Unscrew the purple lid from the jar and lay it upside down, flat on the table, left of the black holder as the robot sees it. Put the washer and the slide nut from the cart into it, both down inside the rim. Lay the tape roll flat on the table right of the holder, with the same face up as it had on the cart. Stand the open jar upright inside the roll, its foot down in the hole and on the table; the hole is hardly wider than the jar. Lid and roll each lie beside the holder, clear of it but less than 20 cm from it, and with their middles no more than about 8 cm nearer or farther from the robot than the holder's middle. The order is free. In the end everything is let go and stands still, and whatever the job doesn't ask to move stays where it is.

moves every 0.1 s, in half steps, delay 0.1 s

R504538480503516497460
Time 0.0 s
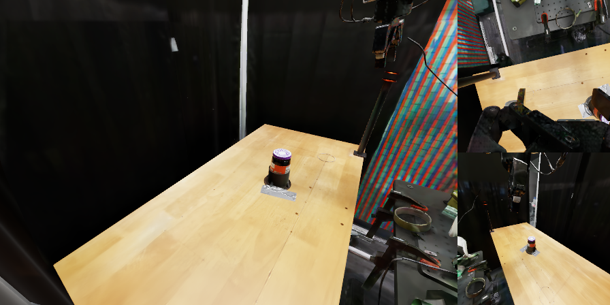C530 R614512402523597496426515435088e679440317

R511578461506534496460
R515622440509552492460
R521648423509562490460
R527658412511568491469
R530660409513570494479
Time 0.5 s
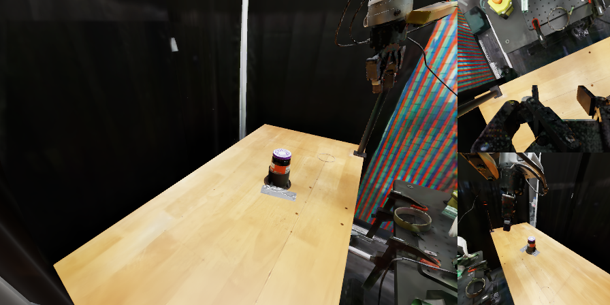C530 R616533393528595491412523459047e679440316

R532658409515572494488
R532656409515574494500
R531656411515574492500
R530656413515574492500
R529658417513574492500
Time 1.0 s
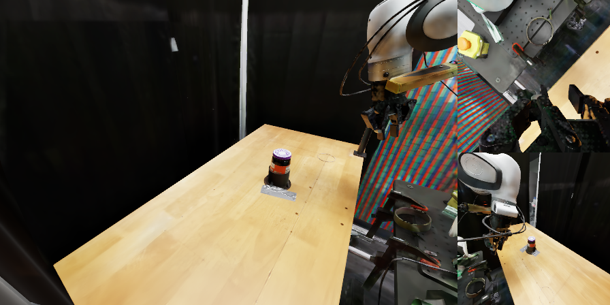C530 R620563377529595486405530503035e676440315

R530662421511576491500
R533664431512576489500
R537668438510576489500
R535650452508566490500
R531630462505558491500
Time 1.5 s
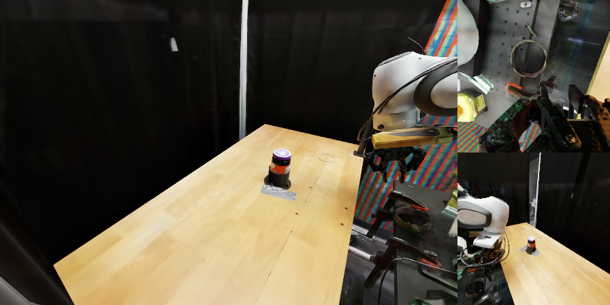C530 R627594363528594482418533546035e666440323

R518584476502540494500
R508546490501522496500
R502518501501510498500
R498504506
R497498510
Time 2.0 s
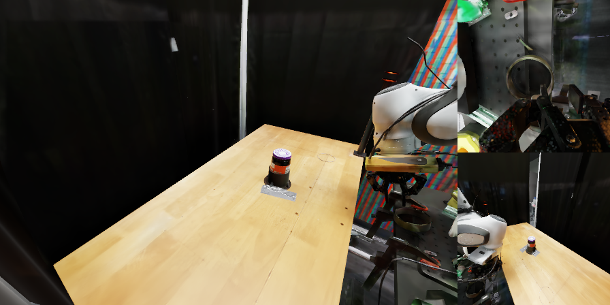C530 R629604360527594477427535559035e658441335

R497496510
R498496508
R498498506
R501498504
hold
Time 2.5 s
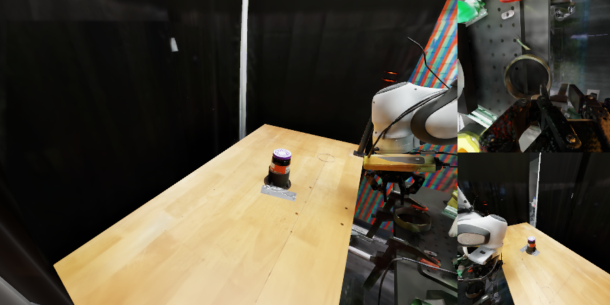C530 R629604361526594478428534560035e658441335

hold
hold
hold
R506516494
R510532489
R516552484
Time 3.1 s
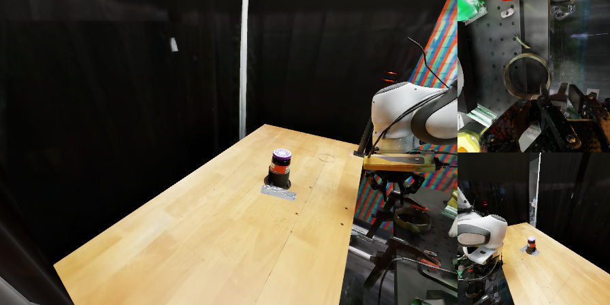C530 R629605361527594479427534560035e656442337

R519566479
R520566477
R519560479
R513542485
R509526490
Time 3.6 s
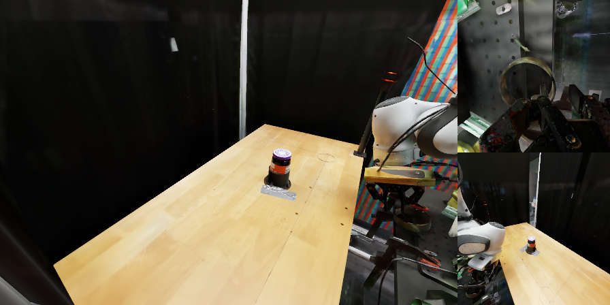C530 R632614358527594478427535559035e652445345

R506514496
R503508499
R502506501
R502506501
R503504499
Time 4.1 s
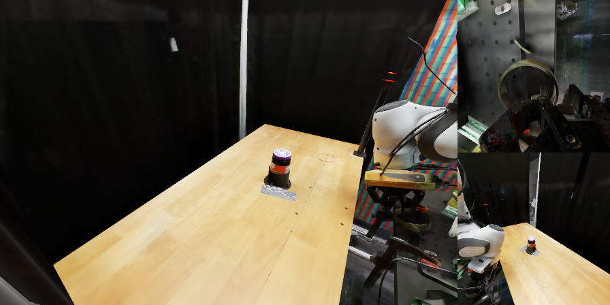C530 R632615358527594478428535560035e650446347

R503504497
R501502496
R501500496
R501500496
hold
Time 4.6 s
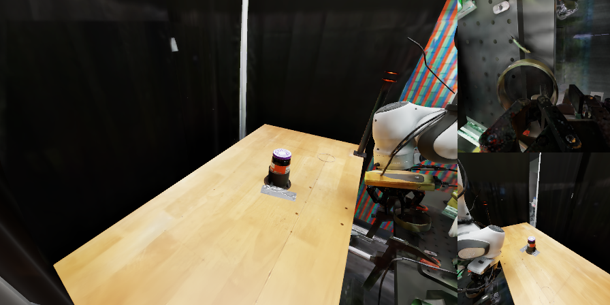C530 R632616358527594478428535560035e650447348

hold
R501498498500500500465
R500498500500502500465
R500498500500502500468
R500498500500502500478
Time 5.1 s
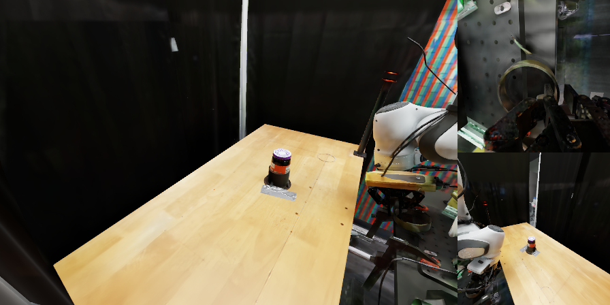C530 R632616357527594478428535559013e650447348

R500498500500502500487
hold
hold
hold
hold
hold
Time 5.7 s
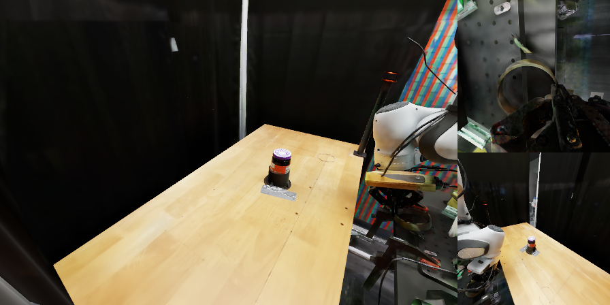C530 R632616357527594478428535560004e650447348

hold
hold
hold
hold
R489486494
R481472487
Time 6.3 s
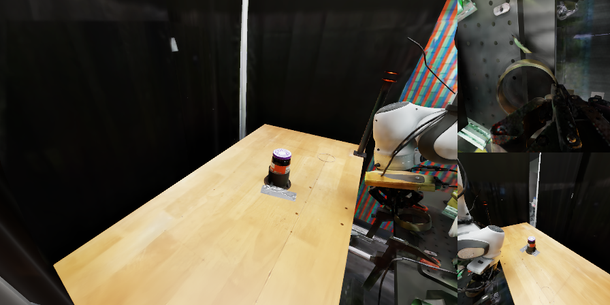C530 R632616357526594477429535561004e651446346

R461436491504506501497
R446404499508512502497
R426378528511522504497
R412364551517530506497
R404388588518536508497
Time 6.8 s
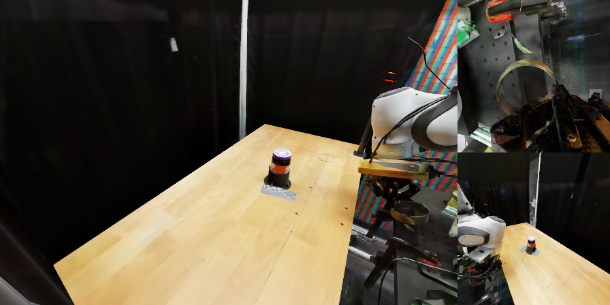C530 R622602359521595479436530570004e656442335

R399416614516542507497
R402454632513544504497
R407484649510544503497
R410504660508544502497
R409518664508542501497
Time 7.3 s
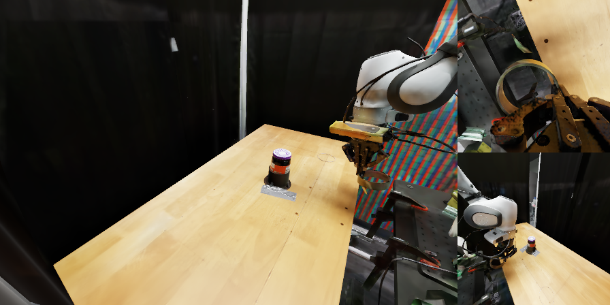C530 R604588382509599488456515588004e660441332

R403524668508542501497
R400528669510542501497
R397528673511542504497
R399530675511542504497
R400550669511540504497
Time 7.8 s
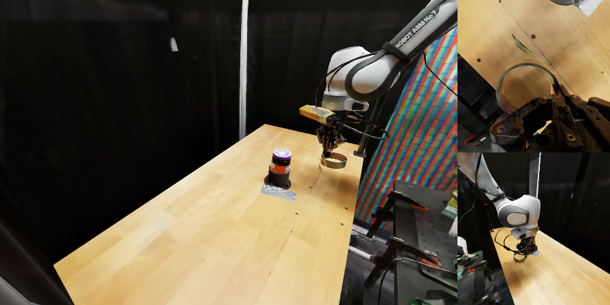C530 R587587410502600494481506598004e650447349

R400570665512538502497
R412614633508528501497
R423648605505518497497
R445648572503510497497
R460632552501504496497
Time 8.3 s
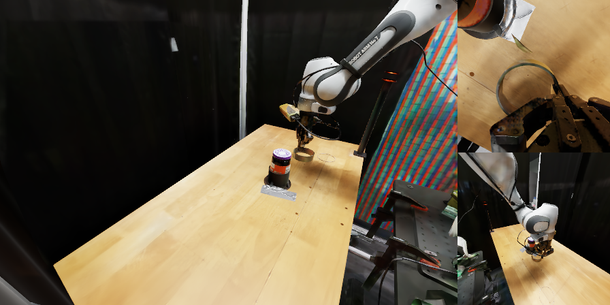C530 R574600431498600499499501600004e640458364

R476592536
R484556529
R491532522
R496522520
R497522516
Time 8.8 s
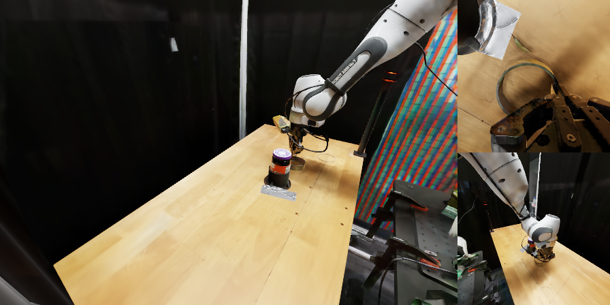C530 R571608434498600498499502600004e635467371

R500524513504500495497
R501524511
R500520506
R498512506
R499504504
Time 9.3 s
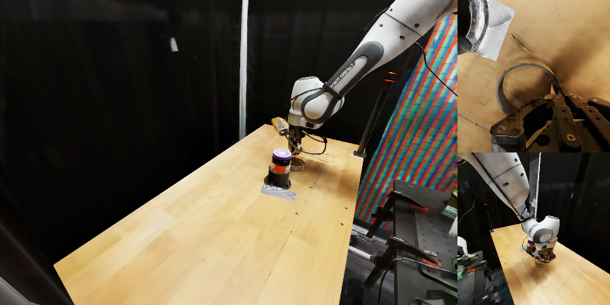C530 R571611435500600500499500600004e633468372

hold
hold
hold
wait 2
R501498498500500500540
R501496496500500500540
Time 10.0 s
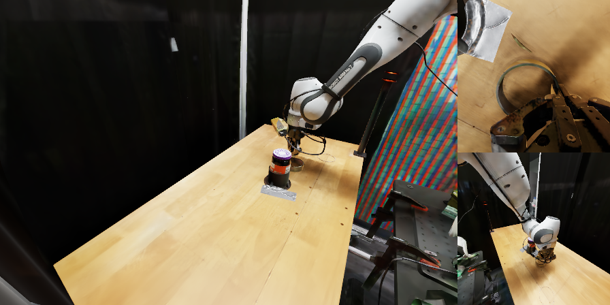C530 R570611436500600500499500600005e633469372

R501494496498500499540
R501492496498500499540
R501464496498500499540
R501438496498500499540
R495390484498500499540
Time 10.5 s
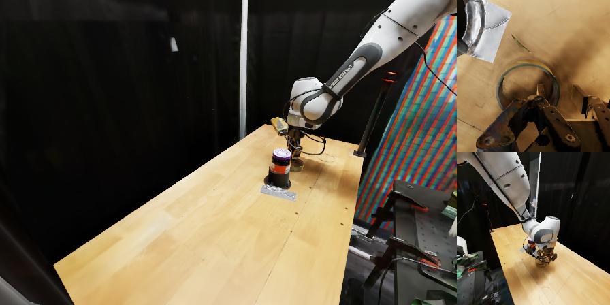C530 R570610436500600501499499600052e634467370

R491354470498500499536
R485330451496500499527
R482322433494502498518
R472340407494502500508
R465360388494502500500
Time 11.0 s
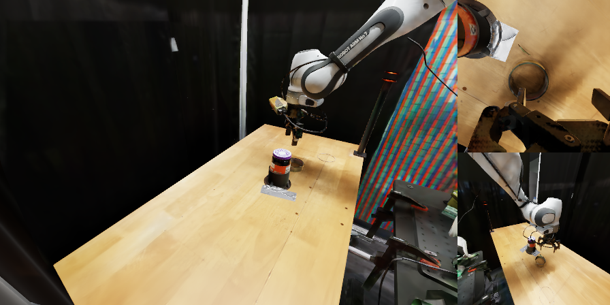C530 R564582433500600503499497600088e638457361

R452406362492502499500
R443444347492502499500
R436486340492502499500
R434512342492502499500
R457548381492502498500
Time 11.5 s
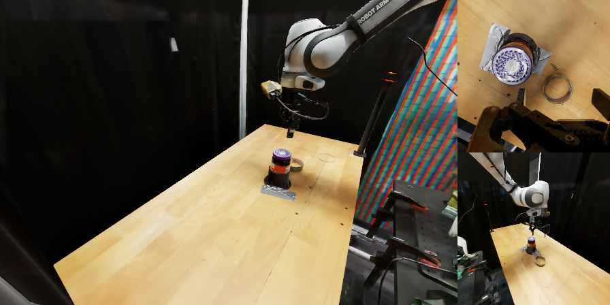C530 R549571408500600502499498600088e640451350

R476572420
R493580464
R502580488
R504554499
R504528501
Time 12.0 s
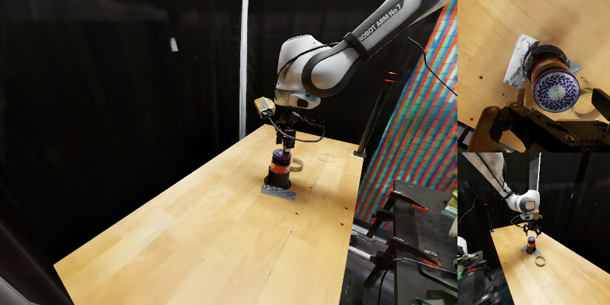C530 R546583398501600500500500600088e635453350

R504508501
hold
R504498499
R504498499
R504498499
R504498499
R504498499
R504498499
R504498499
R504498499
R503498499
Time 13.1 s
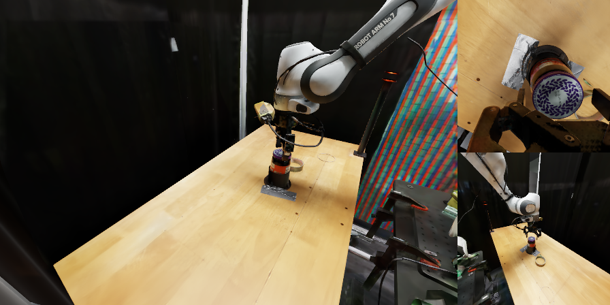C530 R546584399501600500500500600088e634454351

hold
hold
hold
hold
hold
R501500496499498502460
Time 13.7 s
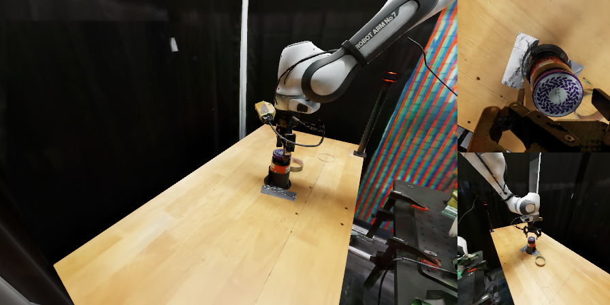C530 R547584399501600500500500600088e634454351

R502502494499498502460
R502500494500498500460
R501500496500498500460
R501504498500498500460
R501510498500498500460
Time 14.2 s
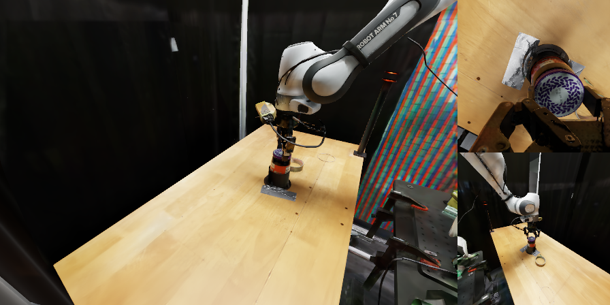C530 R547584398500600500500500600066e635454351

R501510498500498500460
R501510498
R501510498500476500490
R501510498500454500490
R503510499500422500490
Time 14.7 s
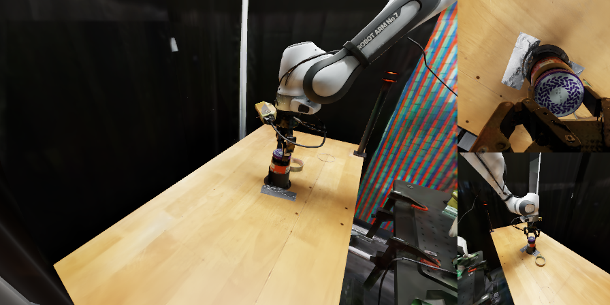C530 R546584398500600500491500600066e635454351

R502510501498400499490
R503510499499386497490
R502510501499382497490e499504508
R500510500501378498490
R500510500499378497490
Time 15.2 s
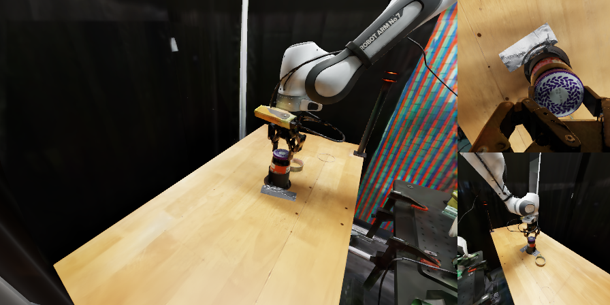C530 R547584398500600500429499571066e636454352

R500506500499378497490
R500504500498378499490
R500504500498392499490
R500504500498408499490
R500506500499440497490
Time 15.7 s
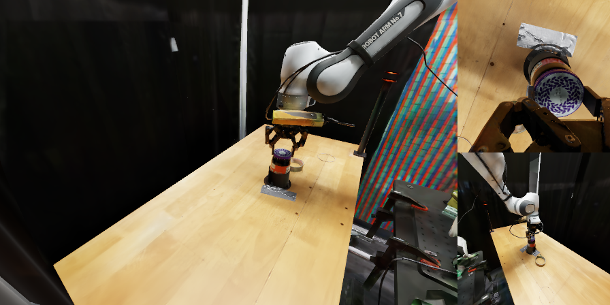C530 R547584398499600500400499505066e637454353

R499508502499466497490
R500508500499484497490
R500508500499492497490
R500508500
R500508500
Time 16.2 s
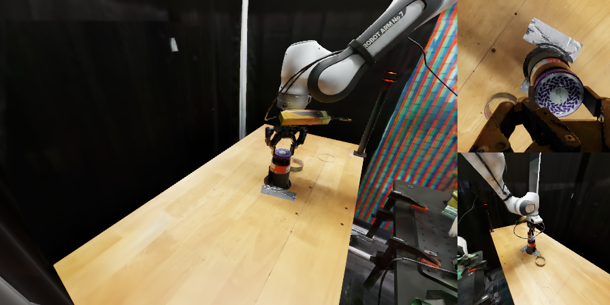C530 R547583398499600501400499491066e638454354

R500508500
R499506502
R499506502
R499506502
hold
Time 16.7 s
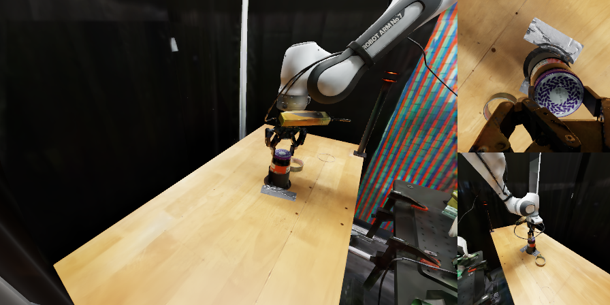C530 R547584398499600500400499490066e638454355

hold
hold
hold
hold
hold
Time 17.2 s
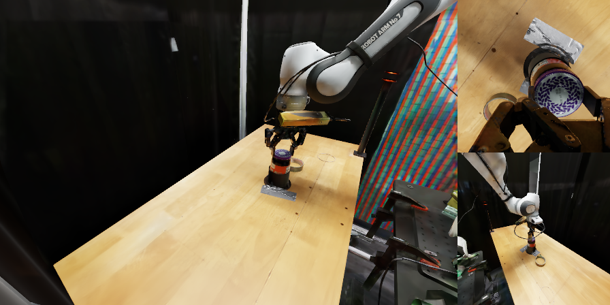C530 R547584398500600500400500490066e637454355

hold
hold
R500500500500502500523
R500500500500502500523
R500500500500502500523
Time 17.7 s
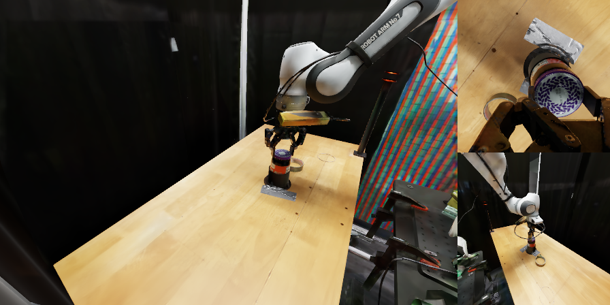C530 R547585398501600500400500490072e637455355

R497498501500500500516
R495492503501500503507
R494488504
R495488503
R497490501
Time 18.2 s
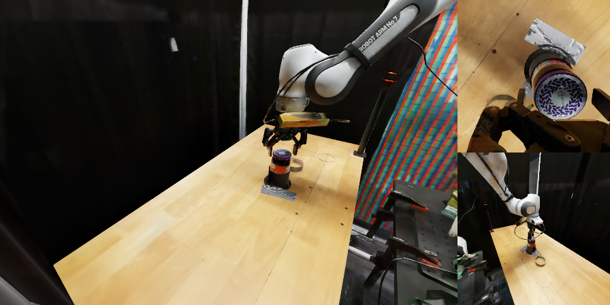C530 R547585398501600499400500491088e637455356

R500492500
R503494499
R503494499
R503496497
R502482494517504499500
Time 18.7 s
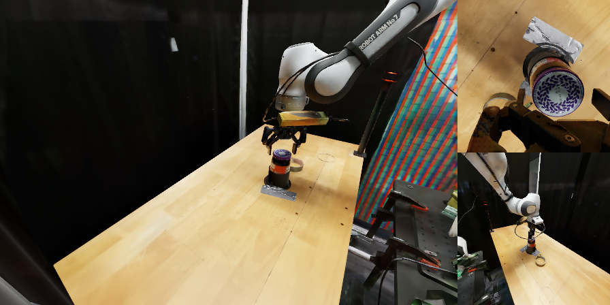C530 R546584398500600500400500491088e637454354

R503470490532506498500
R502460480558512496500
R503456465578516494500
R504464455584518494500
R506474462566514498500
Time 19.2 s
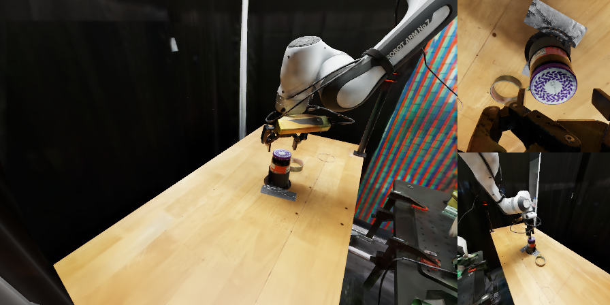C530 R545579397505594534400507496088e636452347

R507478466570516500500
R508484482577516498500
R506490483589518498500
R497506478594518497500
R488522479594518497500
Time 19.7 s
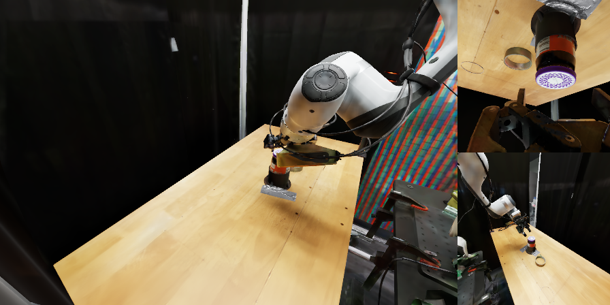C530 R548573391514559579401509511088e626456335

R477540493596516496500
R472552503596516496500
R472558520585514496500
R475560532575514495500
R479546544551510498500
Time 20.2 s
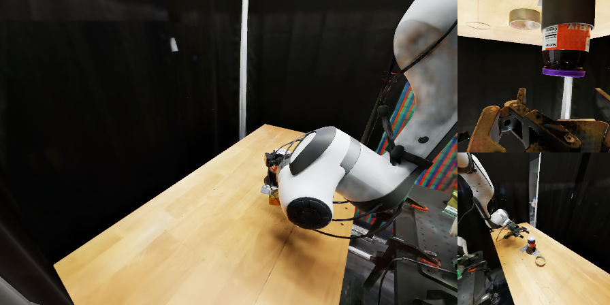C530 R549577391523513596403503523088e609471329

R483532551530506499500
R489518553515502501500
R494506551508500502500
R496504532
R494512517
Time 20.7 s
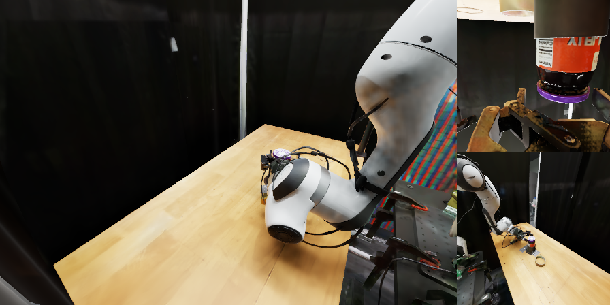C530 R549579401526499597403500526088e601483329

R492516506
R491518501
R492518499
R492518499
R492518499
R494516500
